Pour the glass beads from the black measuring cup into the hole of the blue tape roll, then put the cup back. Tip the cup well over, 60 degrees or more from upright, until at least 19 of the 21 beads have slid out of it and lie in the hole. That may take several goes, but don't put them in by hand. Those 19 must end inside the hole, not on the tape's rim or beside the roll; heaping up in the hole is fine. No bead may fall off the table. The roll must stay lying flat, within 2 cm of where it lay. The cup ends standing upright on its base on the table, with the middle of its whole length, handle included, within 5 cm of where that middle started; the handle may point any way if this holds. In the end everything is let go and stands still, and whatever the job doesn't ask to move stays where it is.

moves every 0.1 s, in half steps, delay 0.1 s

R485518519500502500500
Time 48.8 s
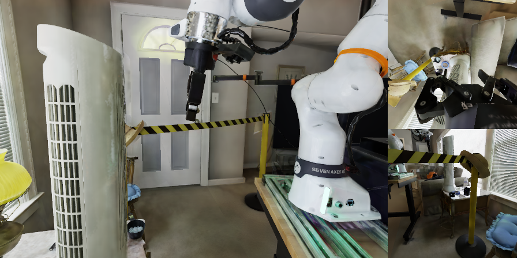C510 R498515366480597515504516401088e625422377

R470534540498504500500
R470532540
R461542554498506500500
R454546561498506502500
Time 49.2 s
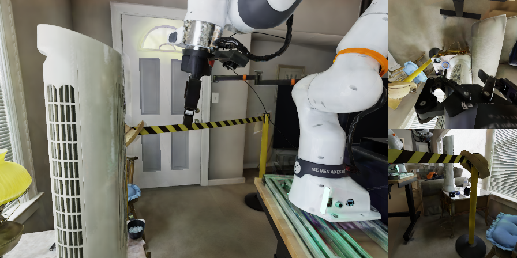C510 R496519370481597514501514401088e621421377

R447550570498506502500
R446556574498508502500
R444558575498508500500
R442560575496508501500
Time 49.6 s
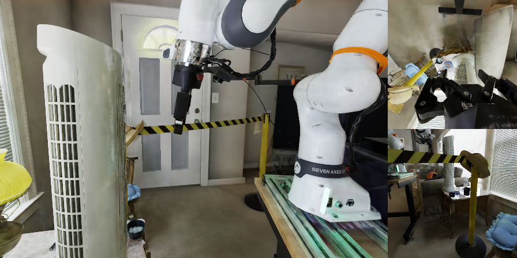C510 R490526378481597513496513401088e613418376

R455542555
R451540555498504502500
R445540558498506502500
R439546568498508502500
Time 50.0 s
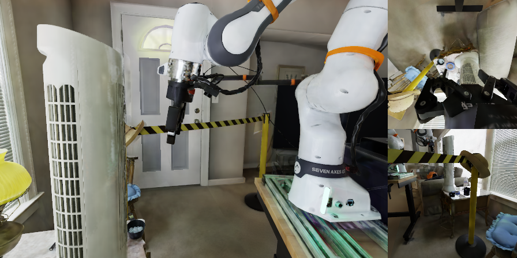C510 R485535386481598512491510401088e601416378

R449536556498506502500
R447542558498506500500
R443544559498508502500
R439550568498510502500
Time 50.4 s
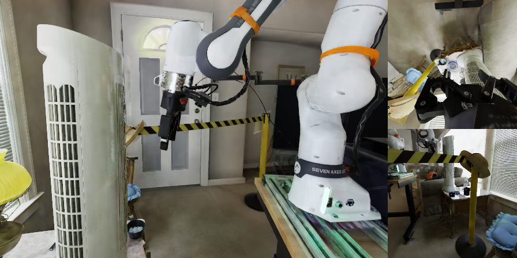C510 R479541394481598511486508401088e590416380

R449540556498508502500
R447544558498508500500
R443548559496510503500
R439554568496510503500
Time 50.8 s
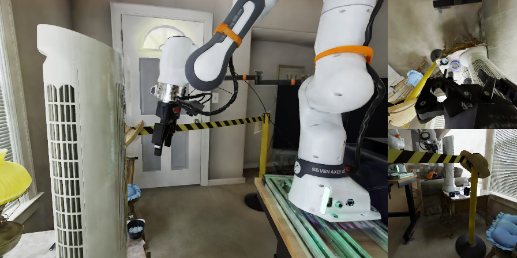C510 R475547400481598510481506402088e581417383

R449542556498508502500
R449546558498508502500
R445550558496510503500
R440556565496512503500
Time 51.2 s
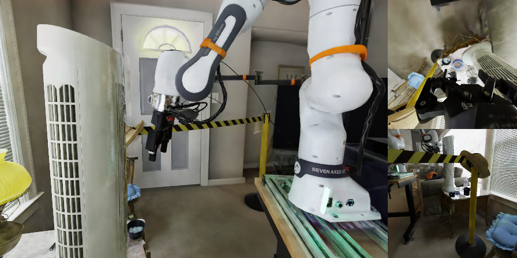C510 R468555408481598508475503403088e569420388

R449544556496510503500
R447548556496510503500
R445552556494512503500
R440558563494514503500
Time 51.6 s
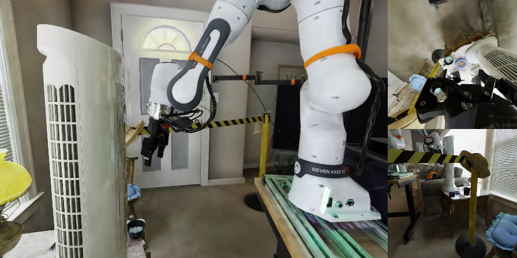C510 R463562415481598508469502405088e560424392

R450546551494510503500
R449550554494510503500
R445554556495512505500
R440560563495514505500
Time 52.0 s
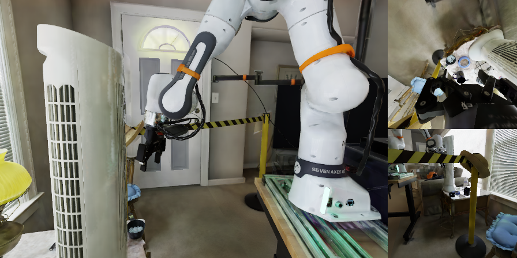C510 R459569421482598506463499407088e552429397

R450548551495510505500
R449554554495510505492
R447556556495512505492
R441562559493514505494
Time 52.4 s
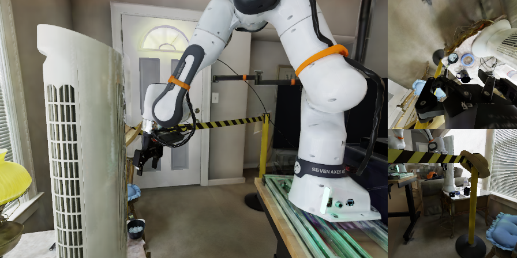C510 R453576428481598505457496410083e545435401

R449550547495510505500
R447554548493512505495
R446560550493514505495
R441566555491516506494
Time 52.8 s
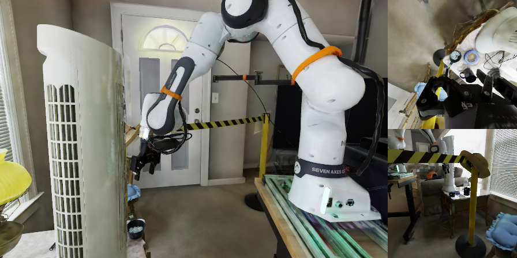C510 R448584435481598504450494413078e539442406

R449552544493512505500
R447558544493514505493
R445562546491518506493
R442570549489520506494
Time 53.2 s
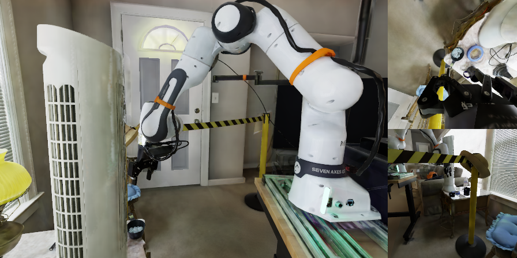C510 R443593441480598503444491418071e533451411

R452556539491518506500
R452562541490520504493
R450566541489524504493
R445574544487528504493
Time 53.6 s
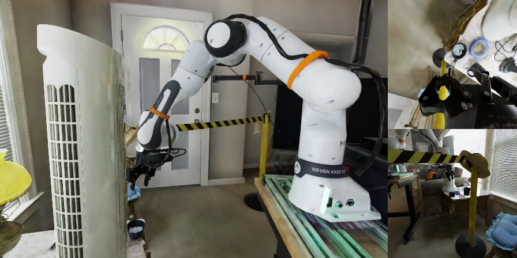C510 R439602447478598501438487423064e529460415

R455560534489522504500
R457566532487524504492
R458568530485526505492
R457570530485528505494
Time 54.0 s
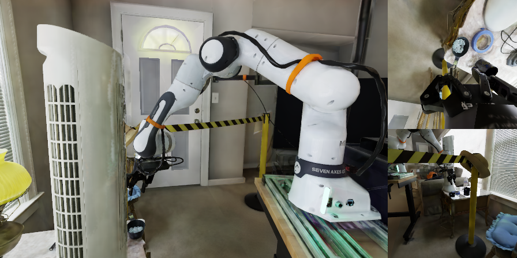C510 R434611452476597499430483431056e526471419

R462560527487524504500
R467556520488522502500
R470548513488518502500
R473540509490516502500
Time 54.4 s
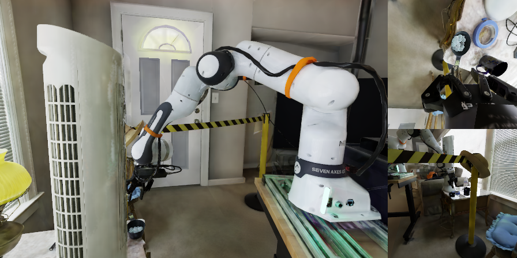C510 R431620455475597498423479440053e524480421

R477532508490514502500
R481528507492512501500
R483524507492510501500
R483522507492510501500
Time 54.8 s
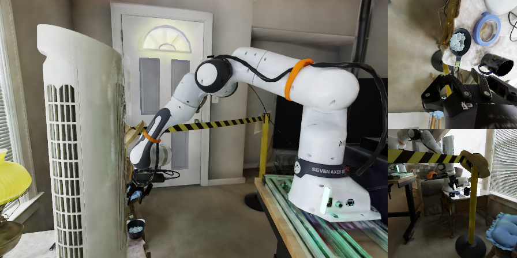C510 R429625455474596497420477445053e523487422

R485520507492510501500
R485520507492510501500
R487514506494508501500
R489510506494506501500
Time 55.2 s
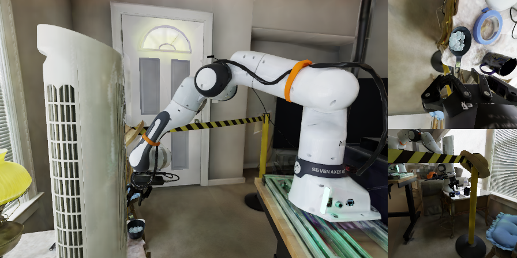C510 R428628456473596497419476447053e523490422

R490504504494506501500
R490502504494504501500
R492500503496504501500
R492500503496504499500
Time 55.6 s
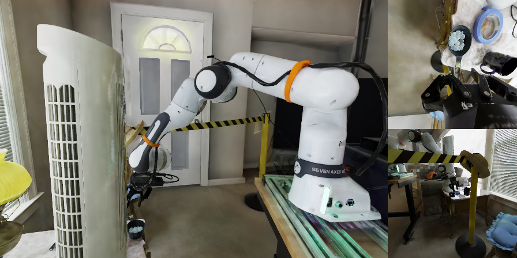C510 R428628456473596496418475448053e523491422

R494500503
R496502503
hold
hold
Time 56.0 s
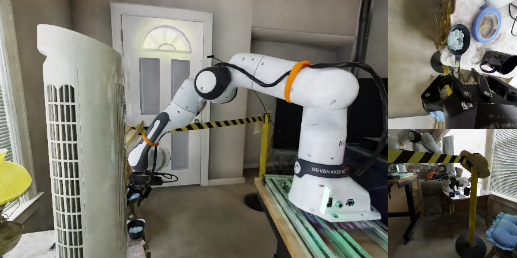C510 R427628456473596495417474450053e523492422

hold
hold
hold
hold
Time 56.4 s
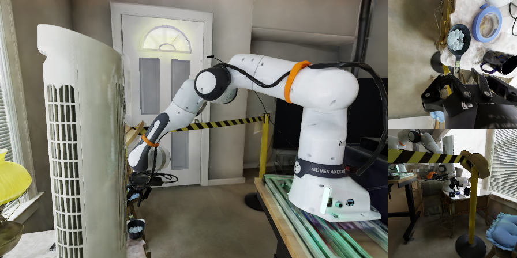C510 R427629456473596495417474450053e523493422

R499520496497512494500
R497542492494524487500
R493562493493532483495
R487578496497536480495
R484578499502526486493
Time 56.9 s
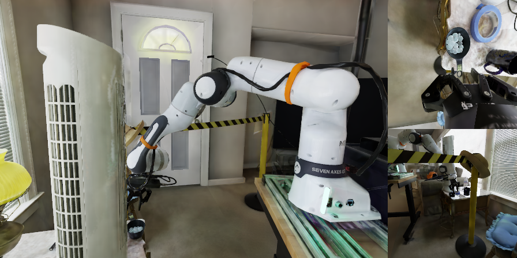C510 R428634455479597492410477462050e522497421

R482574501505518491500
R483560505505510495500
R486548511504504497500
R493528516499510496482
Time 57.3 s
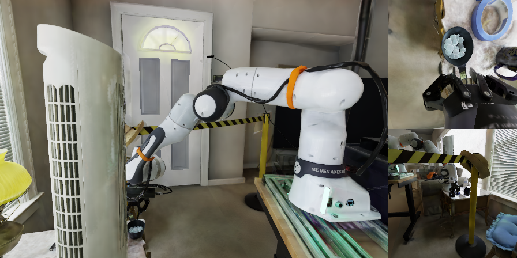C510 R427644453484598493406482471046e521509417

R501514518494518491482
R509504519488528488485
R516500520483534485494
R520500519481536485500
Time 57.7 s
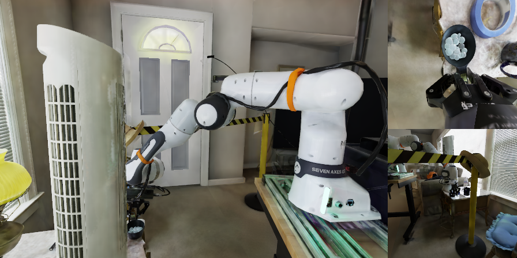C510 R428646454487599488403485482028e522515417

R522502519479538485500
R523504516480540487500
R520506513480538489500
R514506510484528493500
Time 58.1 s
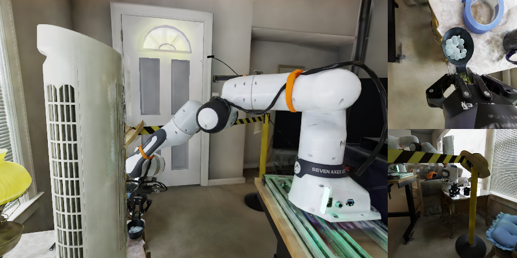C510 R432646456492597477400493505028e524518420

R511506504485526495500
R510504500483528497500
R510504500483526497500
R514502500483528497500
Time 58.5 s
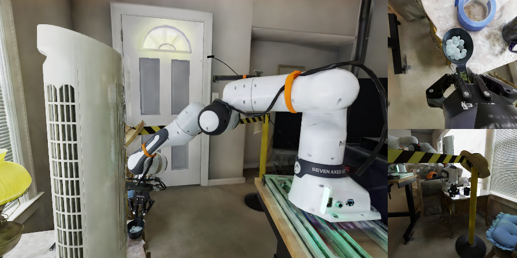C510 R434646456491595471402496517028e526520422

R514500500481530497500
R510500498487522498473
R508500499491512497473
R506502497495506497475
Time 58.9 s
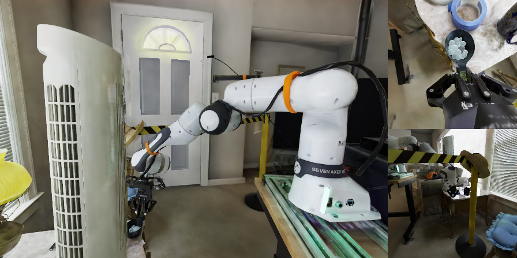C510 R436646457488593465404499529025e528520424

R503502493498504498478
R501500496500502498478
R499500496500502500478
hold
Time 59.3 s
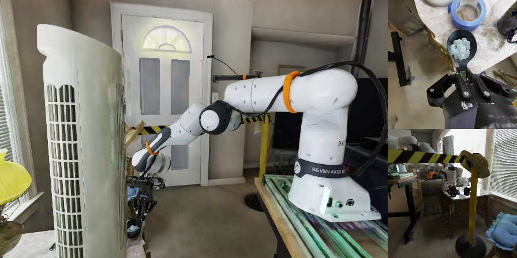C510 R436646456488592464405500531023e528520425

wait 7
R502482500502502498490
R504464497
R508450488497518494490
R512440478492532491490
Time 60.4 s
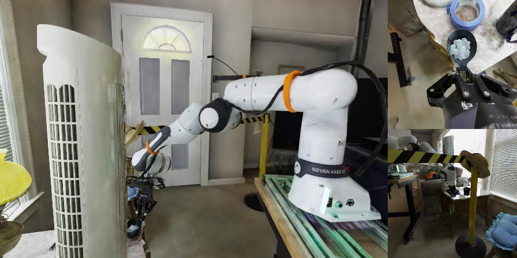C510 R436645456487593464406500533023e527517425

R518440466488542488490
R525444459485546484490
R528450452485548482490
R526456449485548482490
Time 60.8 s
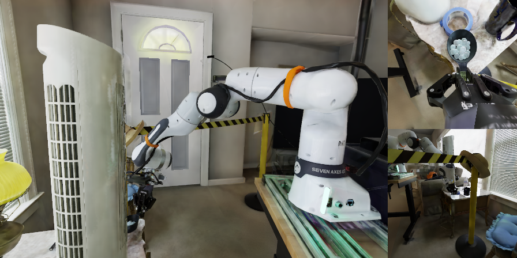C510 R437638452483591462417508555023e525504426

R523458443485550482490
R518460440485550482490
R514462439485550482490
R509462437485550484490
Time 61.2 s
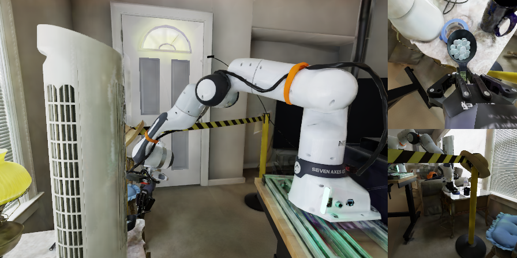C510 R439635443480589459435520573023e524495425

R505464436485548484490
R503464435483548483490
R500466433483548483490
R496466434483550483490
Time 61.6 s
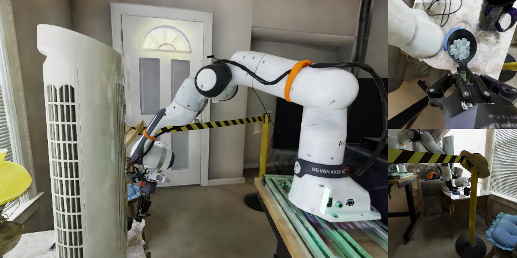C510 R440632434477587457455530584023e523489422

R493468434483550485490
R489468435481548485490
R487470435481548483490
R483470438481548483490
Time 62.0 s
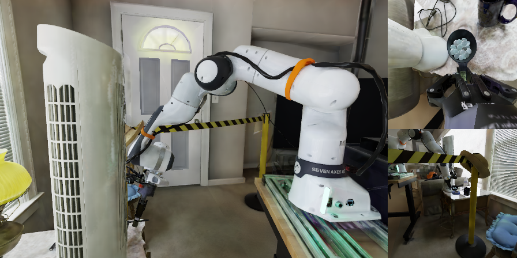C510 R440630423473585455481542589023e522484419

R479472439481548483490
R475472439481548483490
R474474442479546483490
R472476444479546483490
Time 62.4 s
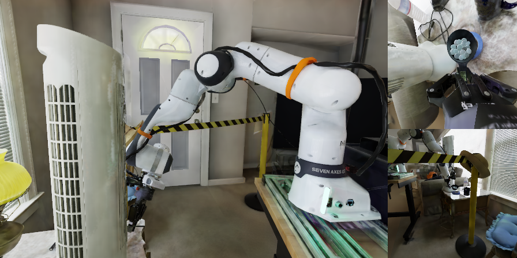C510 R438628413470583453508552585023e521481416

R471476450479546483490
R470478455479546485490
R472480470486534490490
R473480476486532490490
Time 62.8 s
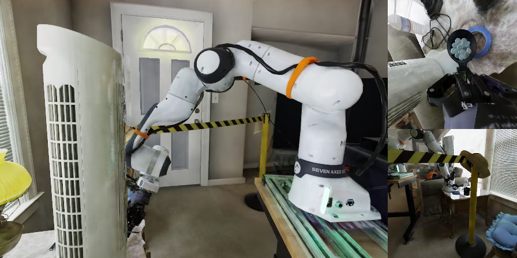C510 R436627403466580451534559573023e520480414

R472480479486530490490
R471480483486528490490
R471482483486526492490
R471482485486526492490
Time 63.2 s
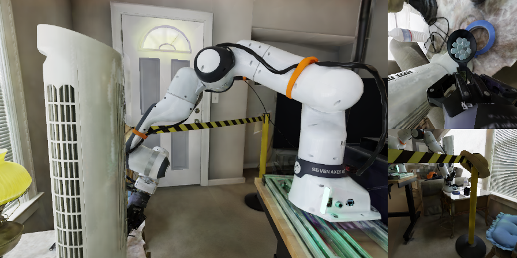C510 R435626400464579450546561564023e520480413

R469484487486526492490
R470486491489522494490
R470488491489524494490
R468488491486526492490
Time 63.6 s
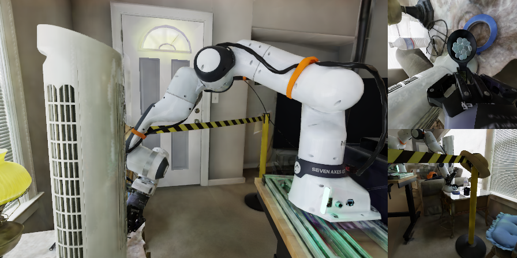C510 R434625397463578450557562553023e520480412

R469490495489520496490
R471492499494512499490
R474492503498508502490
R474494504
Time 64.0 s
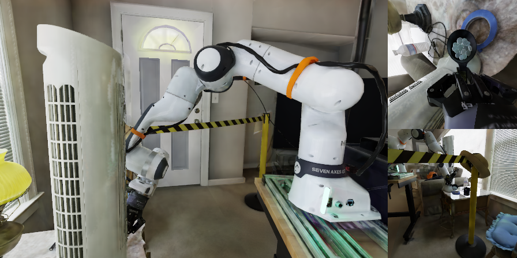C510 R433625395461577449564562545023e520480412

R474494504
R476494504
R477494506
R479496506
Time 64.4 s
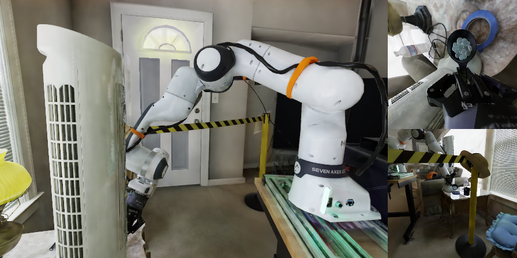C510 R432625395460577450565562544023e520480412

R485498505
R490502502
R496506499
R500506498
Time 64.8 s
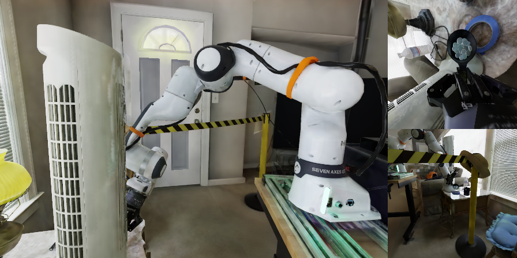C510 R430623396459576450564563543023e520480412

R500506500
R500506500
hold
hold
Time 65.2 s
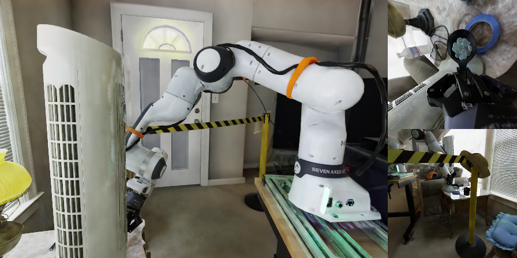C510 R430624396459576450564563543023e519481411

hold
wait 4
R497498496490502500490
R495498493480508500490
R490496492469510499490
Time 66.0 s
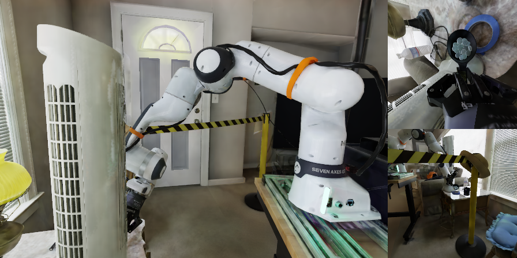C510 R429624396459576450565563542023e519481412

R488496492464512500490
R487494498460514501490
R486494500458516503490
R486492502458516505490
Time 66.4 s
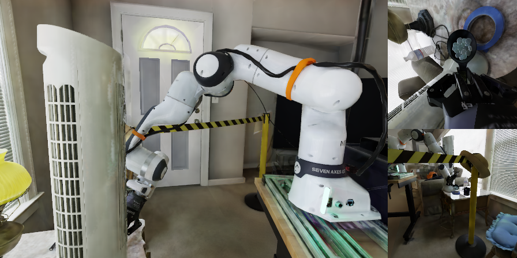C510 R429625395457569442568567529023e520485415

R487490504458516505490
R487490508457516508490
R488488510457514508490
R488486512457514510490
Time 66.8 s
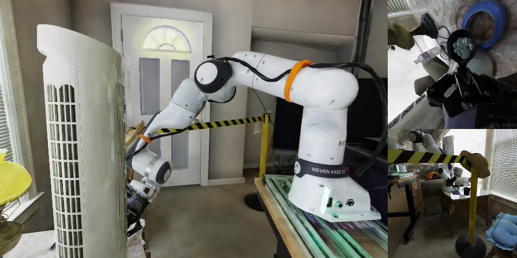C510 R428625396451557434569571511023e522490421

R488484514457514510490
R491482516457514510490
R491480516457514512490
R493478517457514512490
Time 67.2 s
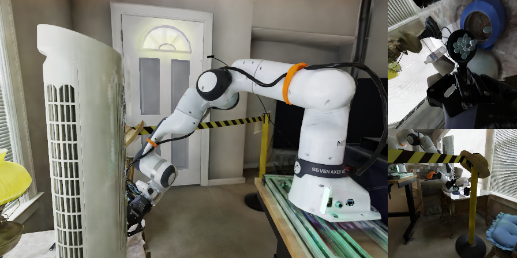C510 R427624398445544429568573492023e525496427

R493478517457514512490e524552530
R495478517458514514490e523554526
R495480519460512513490
R498484514470508511490
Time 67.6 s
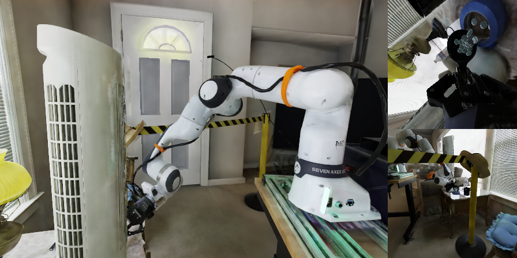C510 R427622400438528427563573473023e528503431

R501486518471508511490
R501484518470508511490
R501484516473506511490
R500486512479504508490
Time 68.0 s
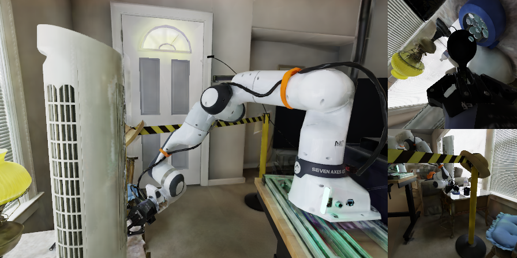C510 R427622403434515427559570461023e531509433

R497486509487502506490e504520501
R496484503491502506490e502510498
R498484500493500505490
R502486498495498505490
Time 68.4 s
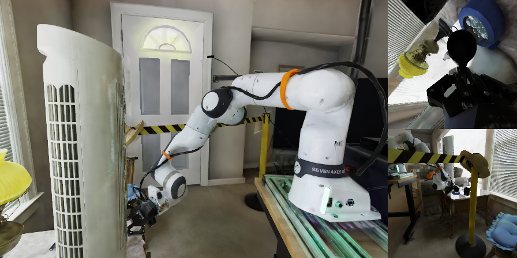C510 R427622404432511428558569457023e532512434

R502492500
R504498501
R504502501
hold
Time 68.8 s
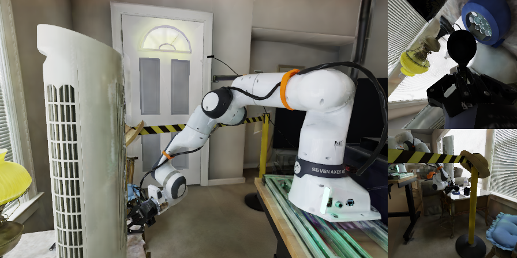C510 R427620404432509427557570456023e532512434

hold
hold
hold
hold
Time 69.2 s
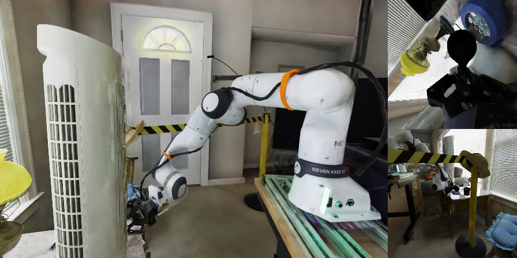C510 R427620404432508427557570456023e532512434

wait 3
R504500501509494506490
R507498503521488515490
R513500504530480523490
R519502503539474528490
